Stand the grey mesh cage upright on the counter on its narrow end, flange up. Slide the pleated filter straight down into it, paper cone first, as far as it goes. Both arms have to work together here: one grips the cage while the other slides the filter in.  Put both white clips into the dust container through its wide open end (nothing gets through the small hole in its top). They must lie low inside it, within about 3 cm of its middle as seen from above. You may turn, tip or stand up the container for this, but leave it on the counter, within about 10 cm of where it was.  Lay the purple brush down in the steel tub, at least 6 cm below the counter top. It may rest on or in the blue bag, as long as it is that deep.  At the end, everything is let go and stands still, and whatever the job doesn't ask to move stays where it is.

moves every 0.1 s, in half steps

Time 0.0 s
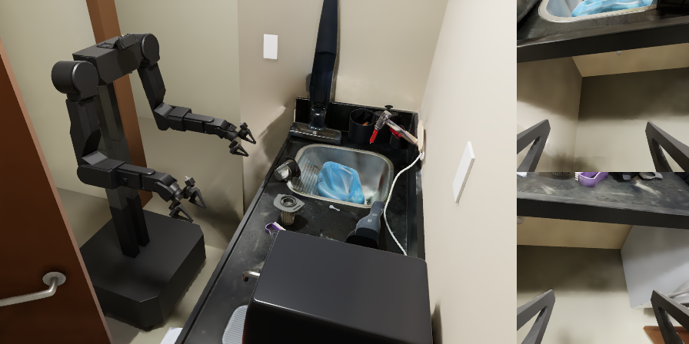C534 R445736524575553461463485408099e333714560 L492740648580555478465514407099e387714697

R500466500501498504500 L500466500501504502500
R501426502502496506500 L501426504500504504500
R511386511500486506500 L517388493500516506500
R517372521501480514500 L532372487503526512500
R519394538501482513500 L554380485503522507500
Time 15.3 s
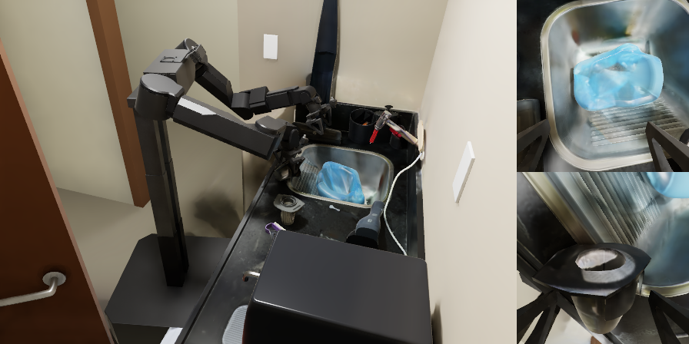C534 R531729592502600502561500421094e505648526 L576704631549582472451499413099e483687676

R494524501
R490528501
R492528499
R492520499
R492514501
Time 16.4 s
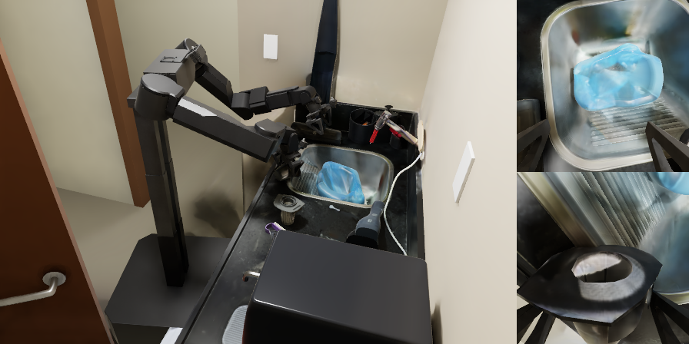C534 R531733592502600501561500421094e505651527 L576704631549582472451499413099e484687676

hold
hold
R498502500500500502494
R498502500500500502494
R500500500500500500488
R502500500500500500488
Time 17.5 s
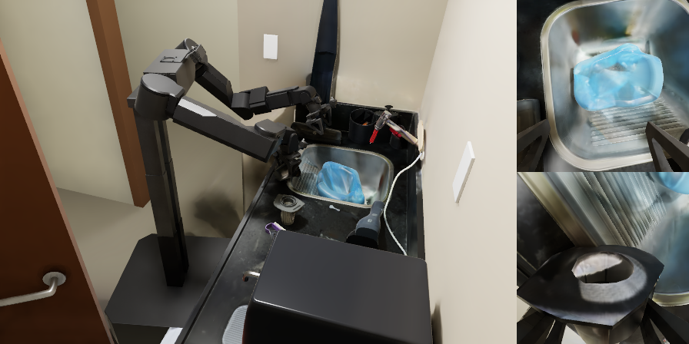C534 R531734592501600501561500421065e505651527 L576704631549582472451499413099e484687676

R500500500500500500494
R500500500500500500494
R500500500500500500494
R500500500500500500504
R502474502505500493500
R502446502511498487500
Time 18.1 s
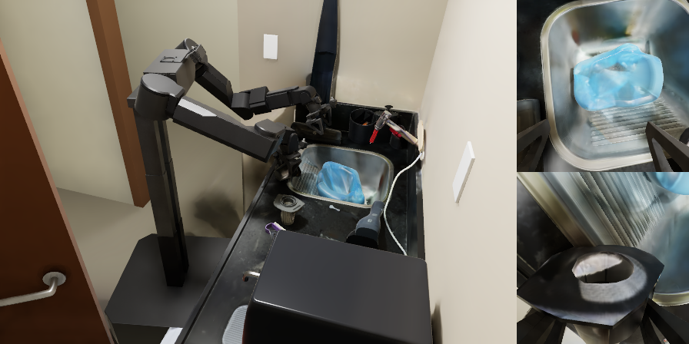C534 R530732592503600503561500421065e504651526 L576704631549582472451499413099e484687676

R487444507518494476500
R484446503523496468500
R455468510526492472500
R441480519528490473500 Le503488516
R426494525528490477500 Le504486518
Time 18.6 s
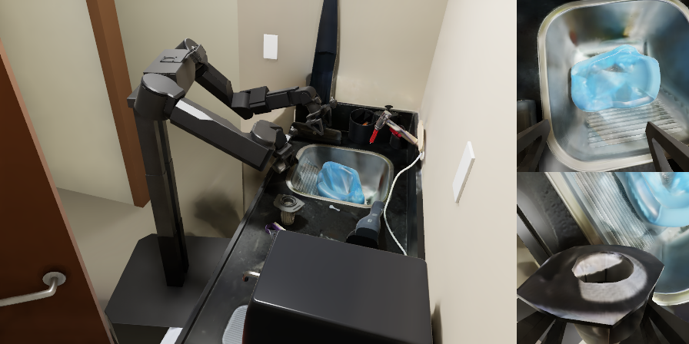C534 R526723597532592523563498422065e501654516 L576704630549582471451498413099e484687677

R430492522526492476500e467564467 L499500508
R433494518524494478500e465562471 L478498484504500502500
R433498518526496482500 L456498460502500504500
R455494508517496484500 L458498452
R456498504511496489500 L447516440501508506500e490508501
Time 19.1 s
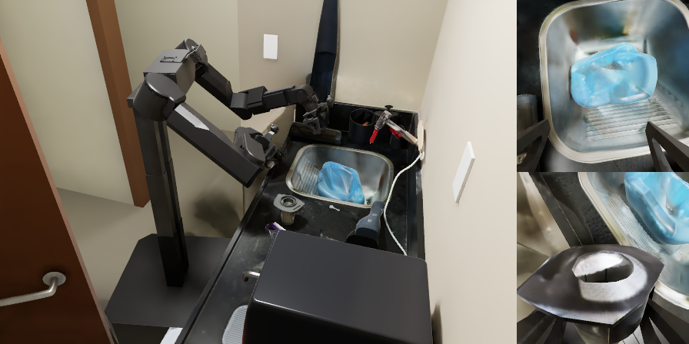C534 R515721603549577541565499424065e495667513 L571701626549583474452500412099e483687677

R464494505515496483500 L438518439503506510500e494504503
R453500508517496486500 L434510436503508506500
R464506497509498493500 L454510460502506504500
R466502499509496493500 L450516454501506506500
R470492503515498485500 L443512441501504508500e502500498
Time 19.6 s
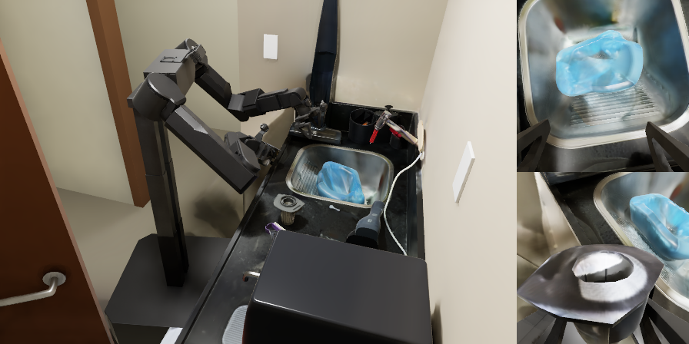C534 R509720606559563551566499425065e490674512 L560702617545586476452501412099e482689676

R454502504517498486500 L429514426501508508500e504498498
R460508502509496493500 L447510448503510506500
R468504499509498493500 L454506458500506504500
R472492502515500483500 L448508452503504506500e510494497
R458502504515498487500 L430512432501508508500e515492491
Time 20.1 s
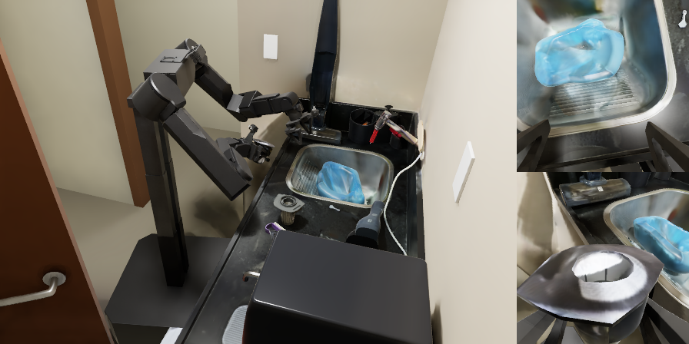C534 R502719610566547559567499426065e485682513 L548704606540589478450501413099e483688674

R462508501510496495500e467532489 L447510448503510506500
R472500498511498491500e467530487 L458498456500506504500
R474498498515500485500 L449500448501502506500e536470493
R466506501513500487500 L436502431502508504500
R478508498507500491500 L454500454504510502500
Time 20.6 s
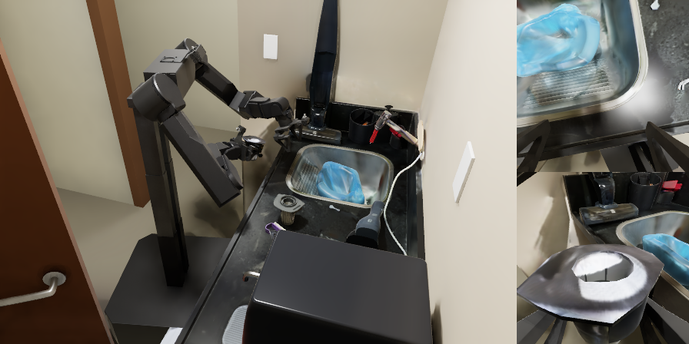C534 R494717613568531566569501428065e477691513 L537704594536591479448500415099e490683672

R478512500507500491500 L454504462502508504500e538460493
R478502504513500483500 L444508455503504508500e549448484
R464510507515498485500 L439502449507508505500
R474514502507498491500 L457504466504508504500
R482512500503500494500 L448510456503508506500e535466465
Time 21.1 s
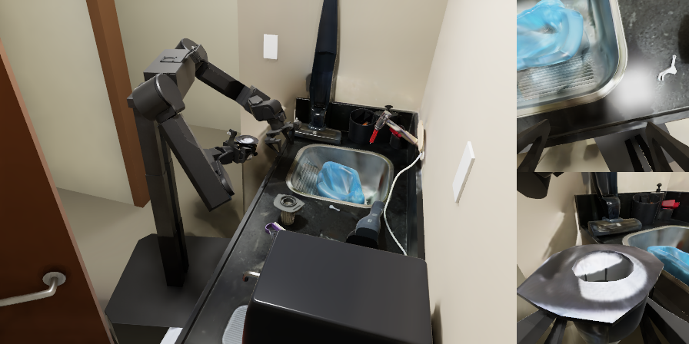C534 R488717615571515569570500429065e470697514 L527704586533592480448500415099e499674666

R482502502509500489500 L440512451503504510500e546452452
R474506506511500489500e462526499 L437500441506510505500
R482508504505500494500 L452502458504508504500
R496510498 L449510462505508506500
R508498497 L447512462505504508500e529464441
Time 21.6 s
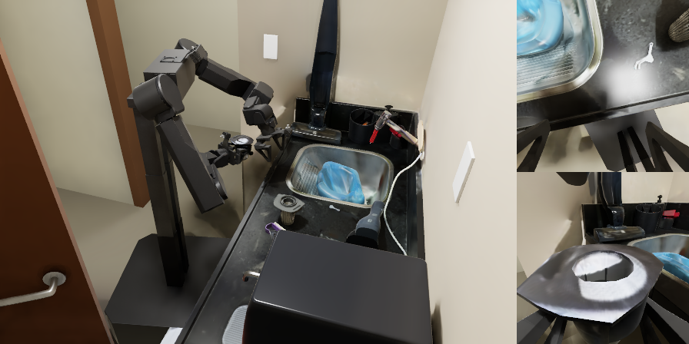C534 R483718617570507571571500429065e465700514 L516704575528594482446500416099e507666655

R508496497 L444504453505508506500
R508496497 L452502460504508502500
R506496497 L460510475505504506500
R506498497 L468510483505502506500e514470459
R504498498 L475506484e515466463
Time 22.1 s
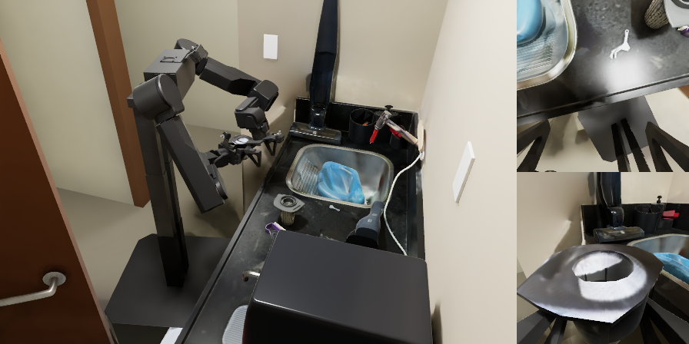C534 R483718617571507571571500429065e465700514 L507704567524595483444499417099e511660643

R504498498 L481502486
L475508490504504504500
L475512494505502506500
L480510496504502504500e508476475
L482510496504502504500e510470473
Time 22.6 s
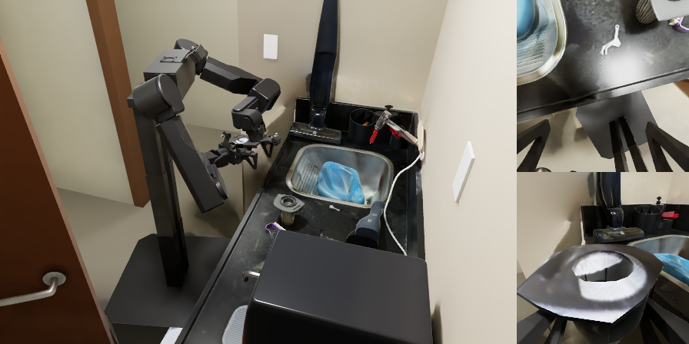C534 R483718617571507571571500429065e465700514 L504705564522596483444499417099e513656637

L488500495
L486506499
L488512503
L490512505
L491512507
L491512507
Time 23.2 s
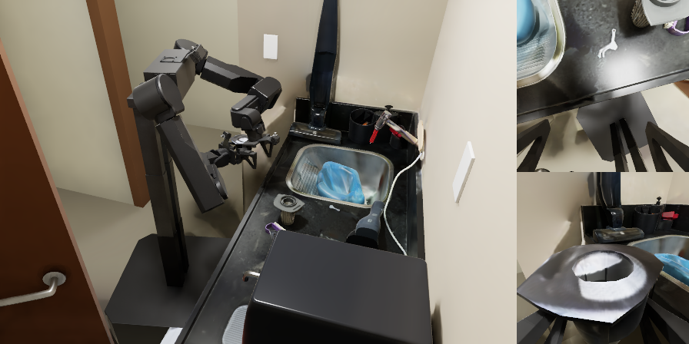C534 R484717617571507571571500429065e465700514 L503704563524596483443500418099e513654635

L490512505
L492508503
L496504502
L496504502
hold
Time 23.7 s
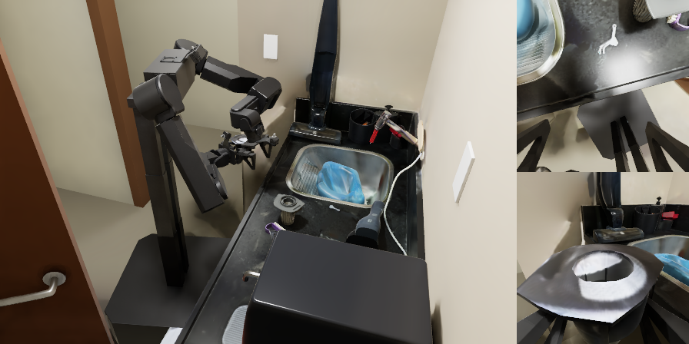C534 R484717617571507571571500429065e466700514 L502705563523596484443500418099e514654634

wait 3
B504495500
B507492500
B510488500
B512485500
B513484500
B513484500
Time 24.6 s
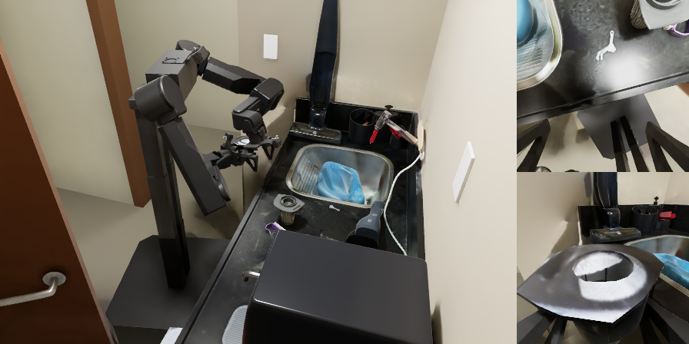C534 R486717613571507571571500429065e468700511 L505705560523596484442500418099e516654631

B513484500
B513485501
B513485501
B513485500
B513485500
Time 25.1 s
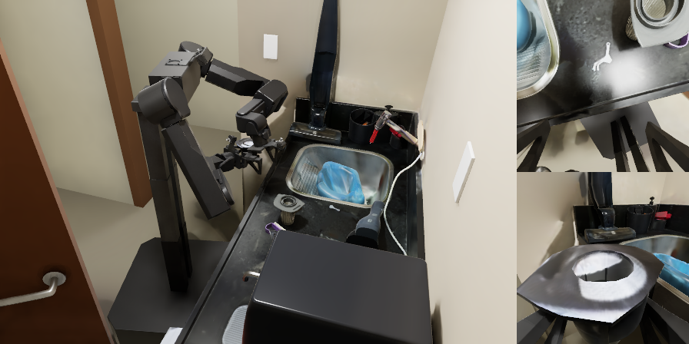C534 R490717608571507571571500429065e472700506 L508705555523596484442500418099e520654626

B513484500
B512484501
B512484501
B512484500
B513485500
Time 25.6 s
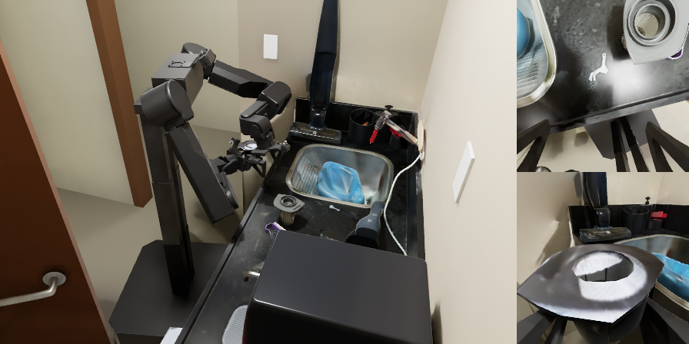C534 R493717603571507571571500429065e475700501 L512705550523596484443500418099e523654621

B513485501
B513485501
B513484500
B513484500
B513484500
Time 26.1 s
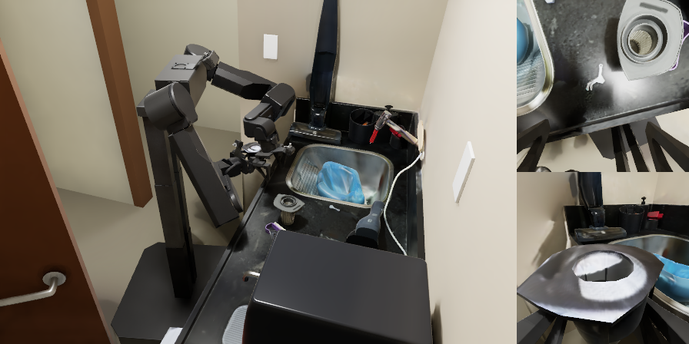C534 R497717598571507571571500429065e479700496 L516705545523596484443500418099e527654617

B513484501
B513484501
B512485500
B512485500
B512485501
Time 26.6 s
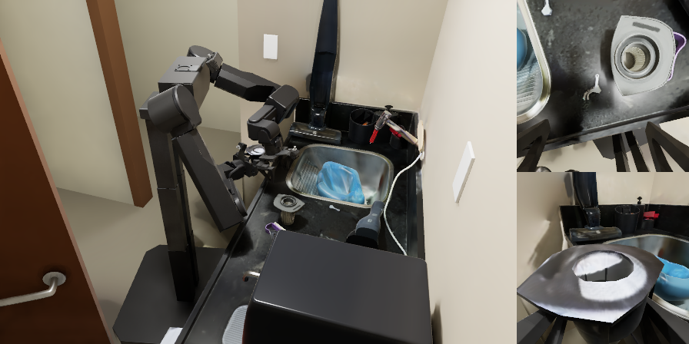C534 R500717594570507571571500429065e482700492 L519705541523596484443500418099e530654612

B513485501
B513484501
B513484500
B513484500
B513484501
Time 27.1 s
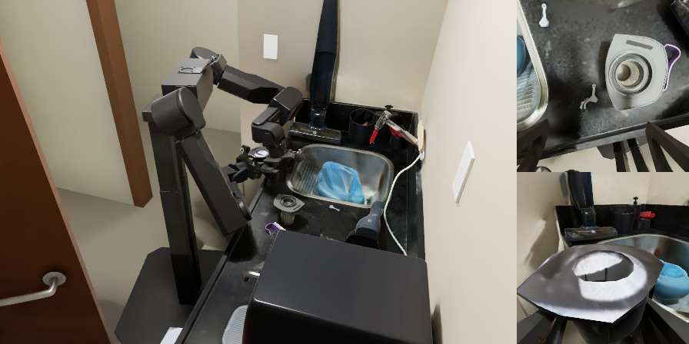C534 R504717589570507571571500429065e486700487 L523705536523596484443500418099e534654607

B513484500
B513485500
B512485501
B512485501
B512484500
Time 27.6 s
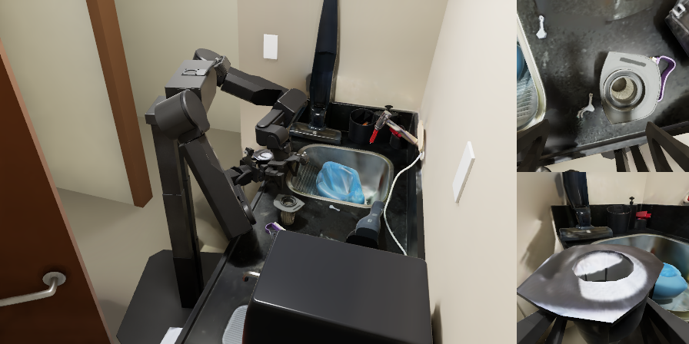C534 R508717584570507571571500430065e490700481 L527705531523596484443500418099e538654602

B513484500
B513484500
B510488500
B506492500
B503495500
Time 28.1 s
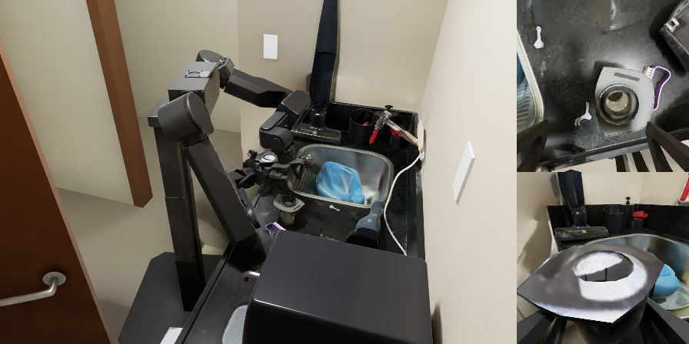C534 R511717580570507571571500430065e493700477 L530705527523596484443500418099e540654598

hold
hold
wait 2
L495510482
L487518469
L483520461500504500500
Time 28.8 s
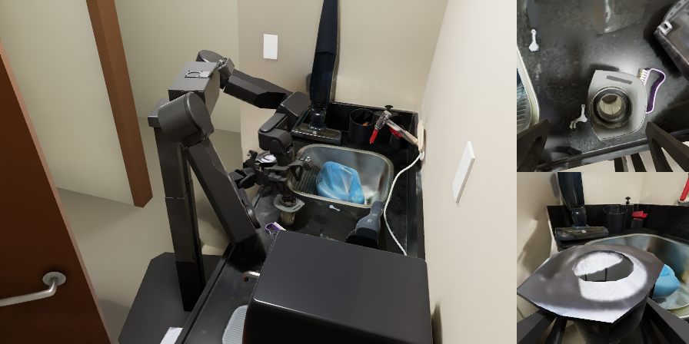C534 R511717580570507571571500430065e493700477 L528706523523596484442500418099e540654595

L488518477e498500470
L497520488e499498482
L503514488
L503512484
L501514486
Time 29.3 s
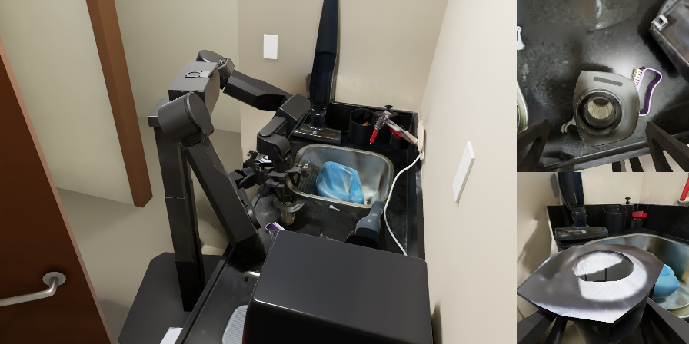C534 R511717580570507571571500430065e493700477 L527710520522596484442500419099e539656591

L497518488500502498500
L495520488
L495518490
L497514490
L499508492
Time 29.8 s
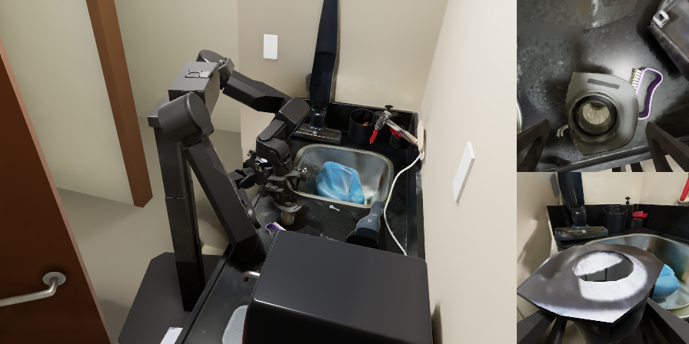C534 R511717580570507571571500430065e493700477 L526713519523596484441500419099e538658590

L499504492
L500504494
L500504494
L500504496
hold
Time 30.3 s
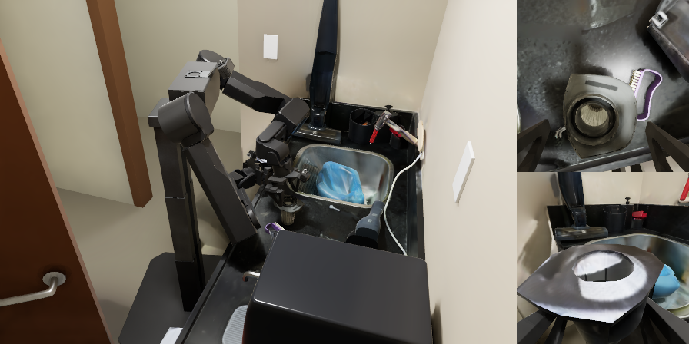C534 R511717580570507571571500430065e493700477 L526713518523596484441500419099e538659590

hold
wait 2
L498510498
L498520498500496500500
L496518500
L498516500
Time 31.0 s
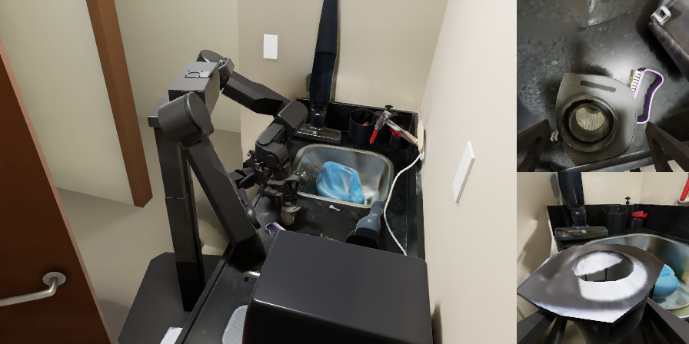C534 R511717580570507571571500430065e493700477 L526716518523596484442500419099e537661589

L502512500
L500516502
L500516502
L502516504
L504516506
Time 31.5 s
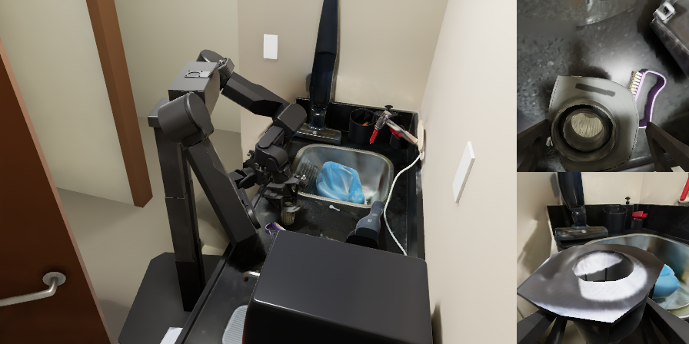C534 R511717580570507571571500430065e493700477 L525719517523596483442500419099e536664589

L502512506
L504508506
L504504506
L504502506
L504502506
L504502506
L502502504
L502500504
L502502504
L502502504
L502502504
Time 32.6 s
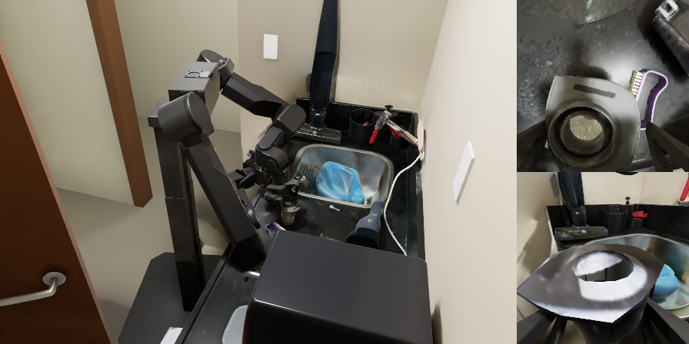C534 R511717580570507571571500430065e493700477 L526720517523596484442500419099e536665589

hold
hold
hold
L500500502500500500494
L500500502500500500494
L500500500500500500488
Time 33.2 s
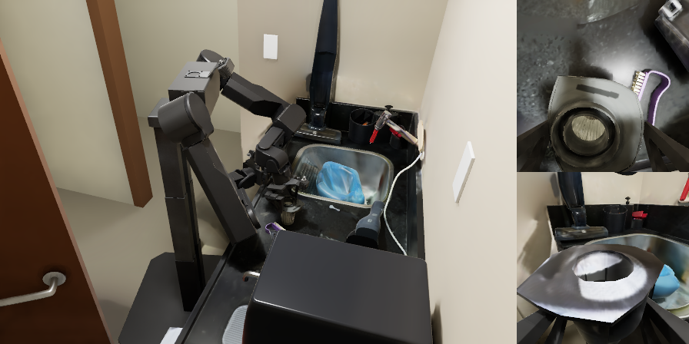C534 R511717580570507571571500430065e493700477 L526720518523596484442500418091e536664590

L498500498500500500488
R517518483 L498470498500500500488
R535534465 L498440498500502500488
R542542454496504500500 L501440492498504498494
R539544457494506498500 L499430488496516498494
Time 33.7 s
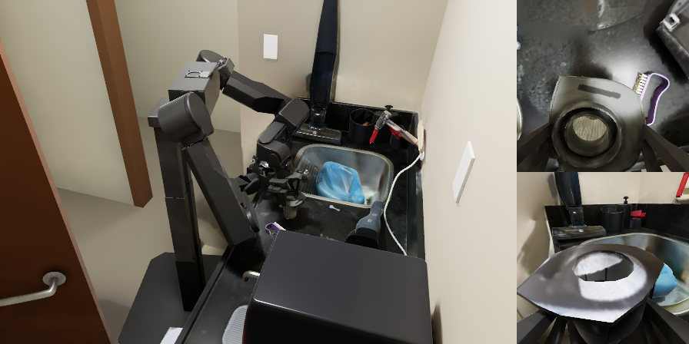C534 R515721575569505572572501431065e492699472 L527714519523596486443502418083e538658590

R530538471 L487424489498524502494
R526538474 L497422488496522498504
R520544474494502500500 L501420492496528496500
R512544481 L494424502498536500500
R509534487 L502440506496522498500
